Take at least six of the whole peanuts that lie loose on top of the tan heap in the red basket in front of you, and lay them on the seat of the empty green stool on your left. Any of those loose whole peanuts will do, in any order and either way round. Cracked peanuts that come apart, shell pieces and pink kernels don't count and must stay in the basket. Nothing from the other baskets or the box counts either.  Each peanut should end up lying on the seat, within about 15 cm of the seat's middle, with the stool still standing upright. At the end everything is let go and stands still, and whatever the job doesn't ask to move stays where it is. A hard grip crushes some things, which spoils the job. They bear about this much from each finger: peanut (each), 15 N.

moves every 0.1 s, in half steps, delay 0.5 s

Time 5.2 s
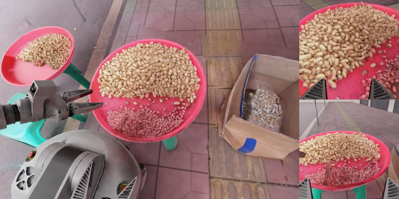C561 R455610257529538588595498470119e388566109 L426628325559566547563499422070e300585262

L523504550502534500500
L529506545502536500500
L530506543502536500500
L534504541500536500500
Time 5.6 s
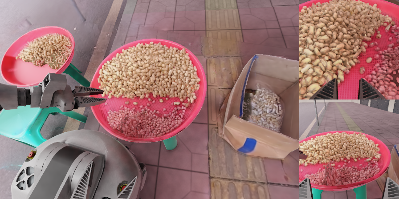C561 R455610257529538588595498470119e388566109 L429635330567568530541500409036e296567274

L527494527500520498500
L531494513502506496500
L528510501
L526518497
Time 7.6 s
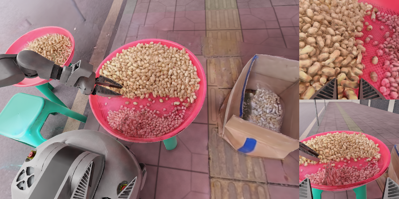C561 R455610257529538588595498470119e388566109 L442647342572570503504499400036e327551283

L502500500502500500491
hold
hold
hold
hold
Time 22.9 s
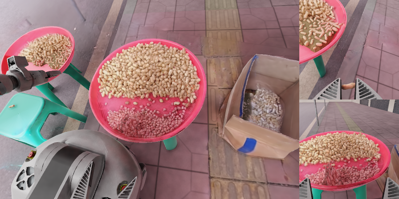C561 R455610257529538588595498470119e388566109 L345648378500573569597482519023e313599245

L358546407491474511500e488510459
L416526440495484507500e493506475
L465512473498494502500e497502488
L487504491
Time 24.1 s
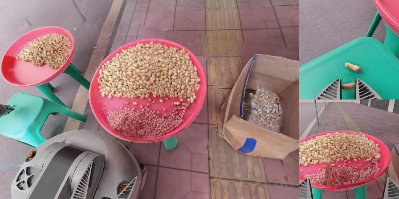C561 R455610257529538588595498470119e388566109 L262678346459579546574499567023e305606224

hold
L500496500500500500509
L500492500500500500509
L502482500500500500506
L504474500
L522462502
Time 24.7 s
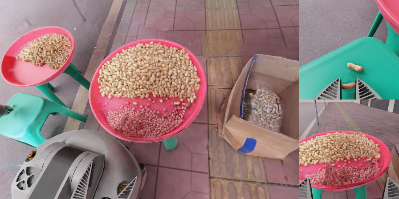C561 R455610257529538588595498470119e388566109 L261678345458579545573500568023e305606224

L543454504
L537470504
L523488506
L510498503
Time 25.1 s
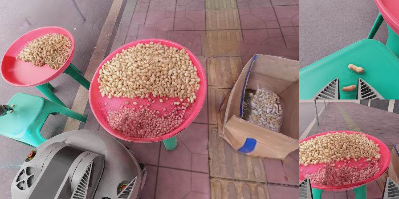C561 R455610257529538588595498470119e388566109 L260676345458579545573500568030e306607224

L508498503
L508498503
L506498503
L504500502
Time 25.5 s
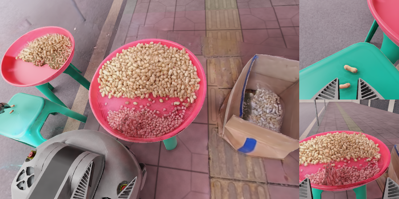C561 R455610257529538588595498470119e388566109 L264669345458579545573500568030e309607225

hold
hold
L511496509e503498506
L544482536504510500500e503496514
L591464569508522497500e504494524
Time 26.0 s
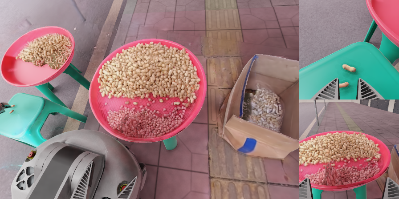C561 R455610257529538588595498470119e388566109 L265669345458579545573500568030e310606225

L634448591512530497500e503490532
L675430605516538496500e506488540
L709418602518546496500e509484545
L738410591518552496500e509482551
L758410567516556498500e511478553
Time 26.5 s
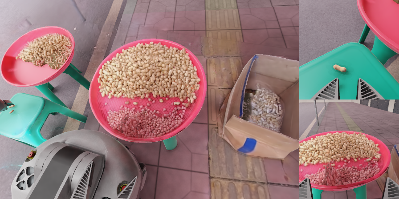C561 R455610257529538588595498470119e388566109 L272667350461578548577499564030e310606227

L767414538514558501500e513476555
L768422506512558503500e515474551
L755436475513558505500e517474547
L734454451511556507500e516476541
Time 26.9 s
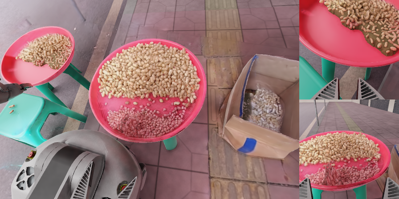C561 R455610257529538588595498470119e388566109 L312652370480573566592491538030e312603235

L708474429507552507500e516476537
L677488420505546510500e515478533
L643500420503540510500e513480527
L609508427503532510500e510484521
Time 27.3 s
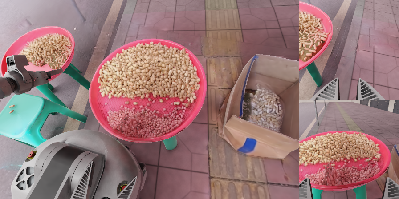C561 R455610257529538588595498470119e388566109 L368635374510566575599489496030e315599245

L573510445501524508500e508488515
L539508468500514504500e503494508
L513504489e500498504
L502504498
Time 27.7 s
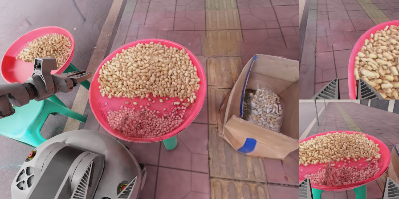C561 R455610257529538588595498470119e388566109 L410630359533563570592496461030e318595252

hold
hold
hold
L511516513500484500500
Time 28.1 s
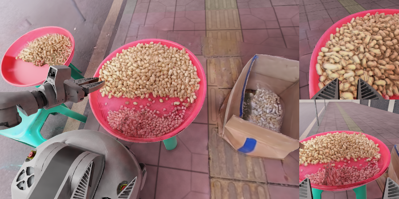C561 R455610257529538588595498470119e388566109 L424632348540564565585500447030e320593254

L521528528500468500500
L522520516500476498500
L519514514500480498500
L510518523500478500500
L518518518500480500500
L514508517502484500500
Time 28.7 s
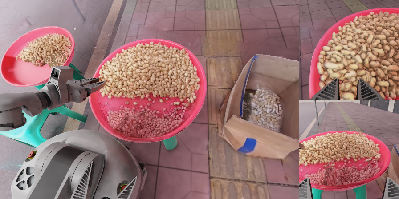C561 R455610257529538588595498470119e388566109 L424634350535565568589501454030e323593254

L508506515502492500500
L503506514
L499506514e510496499
L499506514e510496499
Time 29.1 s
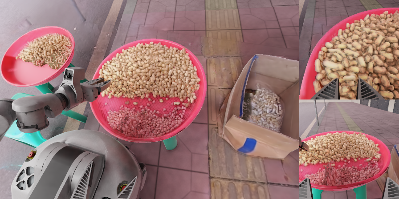C561 R455610257529538588595498470119e388566109 L428639354525565572595500468030e334591252

L501508510
L499508510
L499504514
L499502510
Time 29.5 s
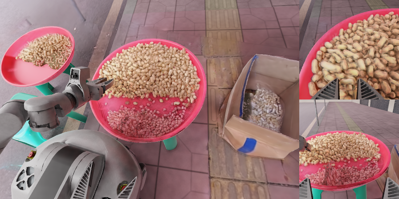C561 R455610257529538588595498470119e388566109 L430640356521565573596500472030e338589252

L497500506
L496500504
L496498504
L496500504
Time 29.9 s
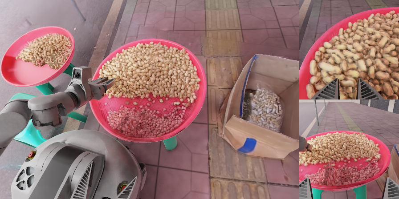C561 R455610257529538588595498470119e388566109 L430642358521565573596500472030e339589252

L496500504
L496500504
hold
hold
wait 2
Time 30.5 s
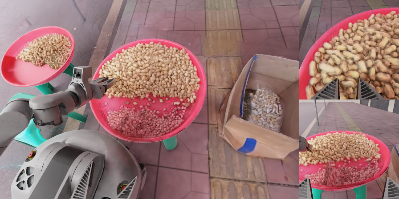C561 R455610257529538588595498470119e388566109 L430642358521564573596500472030e339588253

L500500500500500500492
L500500500500500500492
L500500500500500500495
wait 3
L500496500
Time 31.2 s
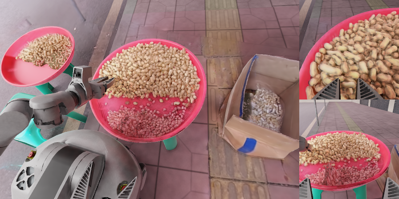C561 R455610257529538588595498470119e388566109 L430642359521564574596500472026e339588253

L500492500
L496480498
L494470499
L473452493498516500500
L453436489498532500500
L433430493500538502500
L431432491500540502500
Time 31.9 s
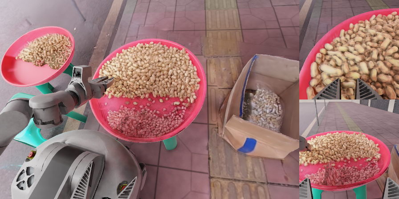C561 R455610257529538588595498470119e388566109 L430641359521564574596500473025e338588253

L455460496502524502500
L478486502502508504500
L503502494
L507500491
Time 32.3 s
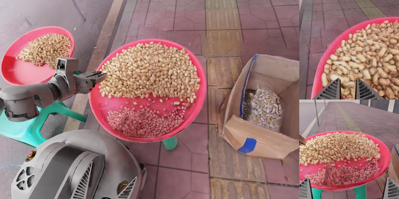C561 R455610257529538588595498470119e388566109 L424630358531564570592499460025e330590255

L507502491
L507502491
L505502493
L504500496
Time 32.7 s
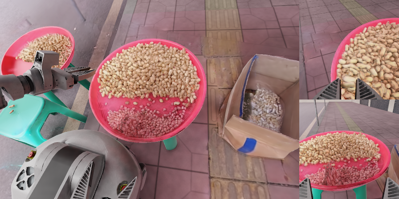C561 R455610257529538588595498470119e388566109 L416623358539564566586500448025e318589259

hold
hold
hold
hold
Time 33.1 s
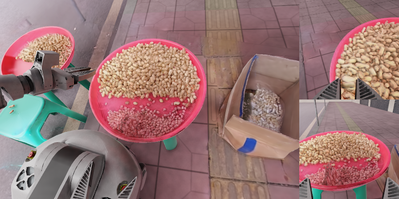C561 R455610257529538588595498470119e388566109 L416623358540565565585500448025e319589259

L489500507500494496500e497506492
L459506528499482490500e496518478
L407520557496464482500e490534457
L346544573494448478500e488546435
L284578570492434479500e483556413
L225616545488424483500e482558395
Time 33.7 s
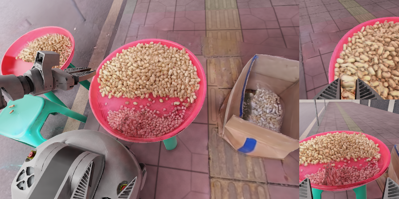C561 R455610257529538588595498470119e388566109 L417623357540565565585500447025e318590258

L171650502487416491500e480554381
L291602482492448499500e488532423
L277610444490450503500e488526419
L189630404487432509500e486526395
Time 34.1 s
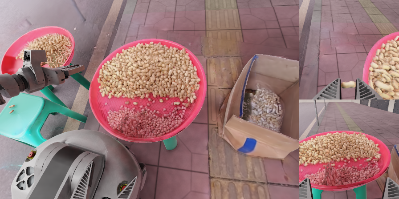C561 R455610257529538588595498470119e388566109 L393628370528562573596488473025e316596250

L269602416489452509500e488518423
L303586393489460511500e493512426
L255582361490450517500e490508415
L325560393491464515500e492506438
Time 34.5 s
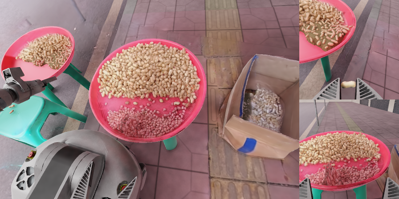C561 R455610257529538588595498470119e388566109 L341650372497566575596482520025e313605231

L383538411493478511500e495502454
L398526428495482509500e496500464
L433516452497488506500e498500476
L485502489
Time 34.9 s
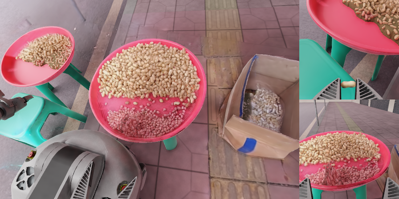C561 R455610257529538588595498470119e388566109 L291670353467570563584491554025e311608217

L492498497
L492498497
L490496497
L494498499
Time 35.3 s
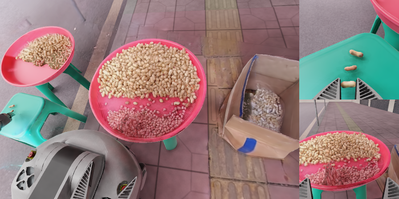C561 R455610257529538588595498470119e388566109 L267678336452570553574499567025e310609207

L496500498
hold
hold
hold
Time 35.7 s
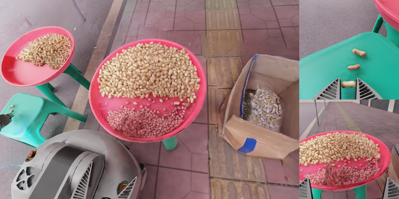C561 R455610257529538588595498470119e388566109 L266678335452570553574500568025e310609206

hold
L500496500500500500507
L500492500500500500507
L500482500500500500505
L504474498e486500499
L522464500e494500503
L537456504
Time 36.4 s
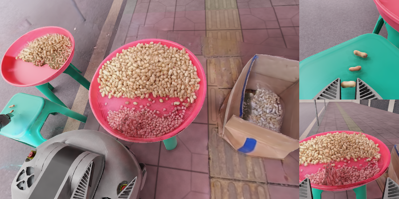C561 R455610257529538588595498470119e388566109 L265678335451570553573500568025e310609206

L530474503
L519490504
L510500501
L508500503
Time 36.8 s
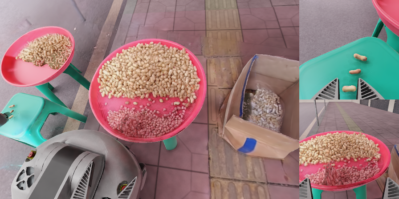C561 R455610257529538588595498470119e388566109 L265673335451569553573500568030e309609206

L508500503
L508500503
L506500501
hold
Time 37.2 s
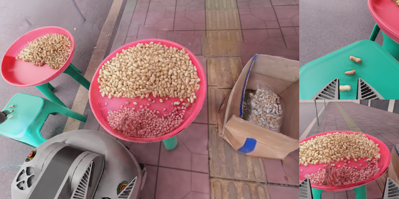C561 R455610257529538588595498470119e388566109 L268669335451569552573500568030e310609206

hold
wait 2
L500496500
L500492500
L502482500
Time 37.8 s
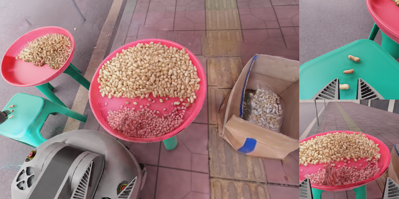C561 R455610257529538588595498470119e388566109 L269669335451570552573500568030e311609206

L504474500
L522460502
L541450504
L551444507
L547444505
L526466503
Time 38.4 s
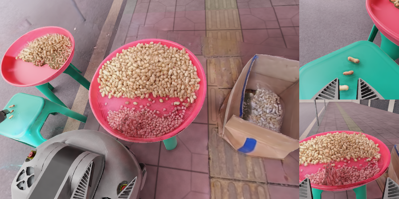C561 R455610257529538588595498470119e388566109 L270667336451570553573500568030e311609207

L506488501
L496500498
L494500497
L494500497
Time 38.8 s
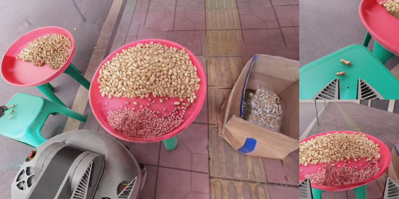C561 R455610257529538588595498470119e388566109 L277658336452570553574500568030e316609209

L496500498
hold
L526500516500504498500e503500508
L600498558503518490500e509496533
L708488610506538479500e518492565
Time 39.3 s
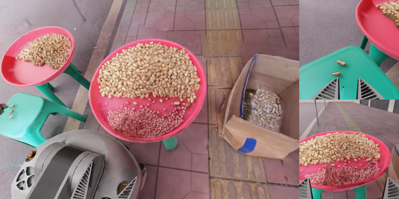C561 R455610257529538588595498470119e388566109 L280654337452570553574500568030e318608211

L803464641507558473500e527482594
L704468590506538483500e519486566
L737448581507546485500e522478576
L847422576506568483500e533460609
L760434551507552487500e526468582
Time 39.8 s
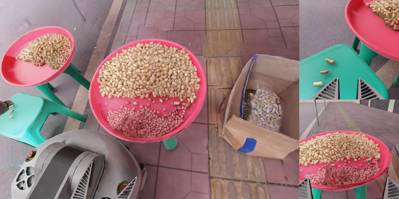C561 R455610257529538588595498470119e388566109 L294654344459571557579496562030e320608215

L739428521505552493500e524458584
L812422483504572500500e535434609
L727438484504552500500e526448580
L672454467503546508500e523440574
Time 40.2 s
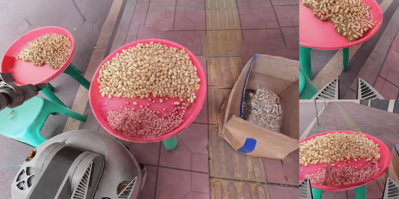C561 R455610257529538588595498470119e388566109 L348646363492572569594483529030e324604230

L698468432502560516500e531418587
L689478417500564522500e535400593
L609500439501548528500e530404577
L556512458501536528500e524416558
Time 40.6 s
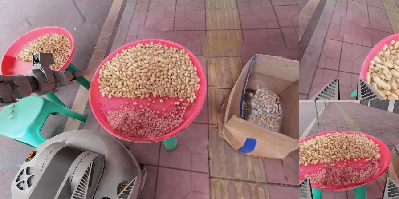C561 R455610257529538588595498470119e388566109 L402633364523570568597478490030e331595247

L524512478500524522500e516434541
L505508491499512512500e507460525
Le501484510
hold
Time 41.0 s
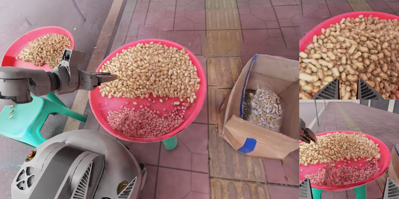C561 R455610257529538588595498470119e388566109 L441628349540574554586489451030e337579264

hold
hold
hold
hold
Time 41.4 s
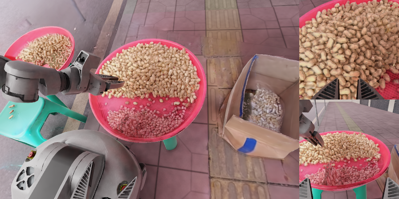C561 R455610257529538588595498470119e388566109 L447630345538579548579500438030e340568271

hold
L509520511
L518536522
L517534528
L513524527
L512518521
L510512515
L509508513
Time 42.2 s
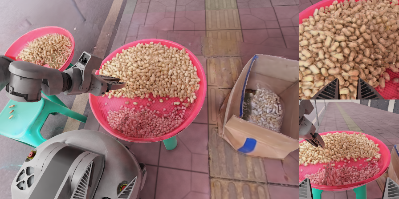C561 R455610257529538588595498470119e388566109 L448634345538580547578500437030e341566272

L509508511e509476507
L507506511e507478507
L504502516
L505504510
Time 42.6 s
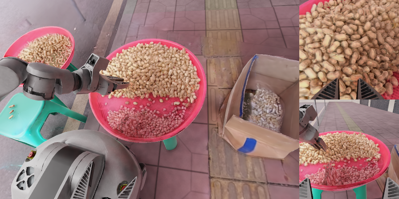C561 R455610257529538588595498470119e388566109 L450639349538580547578500438030e344561274

L507506507
L507506509
L505502508
L502500504
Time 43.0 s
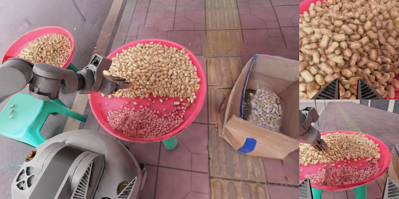C561 R455610257529538588595498470119e388566109 L451642350538580547578500438030e345558274

L502498502
hold
hold
hold
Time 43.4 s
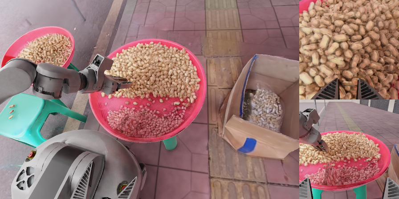C561 R455610257529538588595498470119e388566109 L452643352538579547578500438030e347556274

hold
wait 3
L500500500502500500490
L500500500500500500490
L498502500500500500495
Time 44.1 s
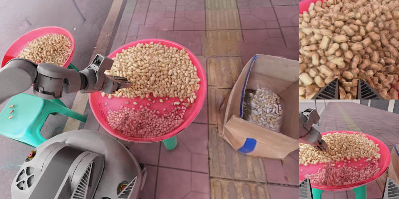C561 R455610257529538588595498470119e388566109 L452643352538579548579500438030e347556274

hold
hold
hold
L500498500
L500494500
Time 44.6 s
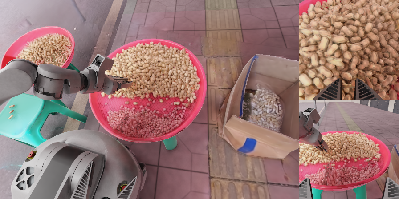C561 R455610257529538588595498470119e388566109 L453643352538579548578500438022e347556274

L496482500
L492472499
L473458495
L455448492
L445444493
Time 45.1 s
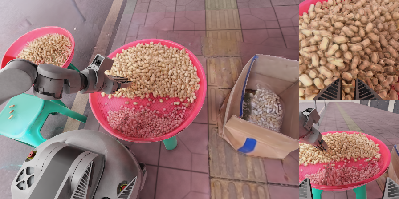C561 R455610257529538588595498470119e388566109 L453642352538579548578500438022e347556274

L445446493e451514511
L447444493e455508512
L440442502
L466466499
